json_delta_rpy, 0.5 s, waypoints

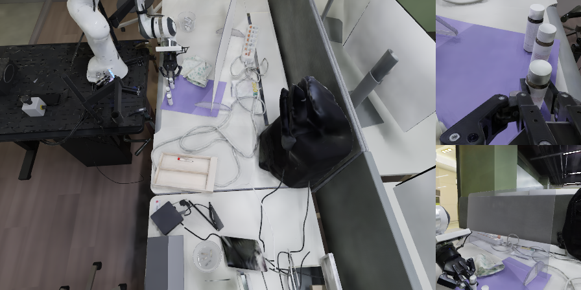R 314 -79 47, 0 -86 -51, -100 -1 1, 23. Camera 507 -1047 1150, 3 45 -89, 100 -7 0

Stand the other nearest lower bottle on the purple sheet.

{"arm": {"position": {"x": -0.1, "y": 0.1, "z": -0.1}, "rotation": {"roll": 0.0, "pitch": -0.2, "yaw": 0.0}, "grip": 0.52}}
